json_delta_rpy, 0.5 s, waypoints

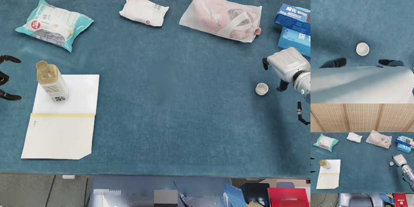R 471 -326 94, 6 6 -100, 90 43 8, 64, tips -12 85 129, -24 137 142, -30 75 97, -42 82 78, -56 78 66. L 406 432 134, 22 -86 -47, 98 20 9, 103, tips 8 66 140, 19 158 139, 26 80 93, 40 85 77, 55 82 65. Camera 22 16 845, 42 2 -91, 4 -100 0

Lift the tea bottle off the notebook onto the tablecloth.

{"right": {"position": {"x": 14.9, "y": 1.1, "z": -28.6}, "rotation": {"roll": -2.8, "pitch": 2.2, "yaw": 0.9}, "grip": 0.58}, "left": {"position": {"x": 15.1, "y": -4.0, "z": -17.0}, "rotation": {"roll": -2.6, "pitch": 2.8, "yaw": -0.5}, "grip": 0.99}}
